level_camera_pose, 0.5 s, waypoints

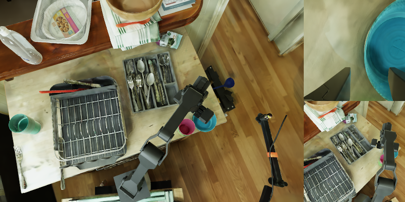R 207 990 252, 28 96 2, 72 -20 -66, 28. Camera 1086, 0 96 29, 100 0 0
R552748313528596502572480434028

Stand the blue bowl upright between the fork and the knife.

R556761313528596501572480434027
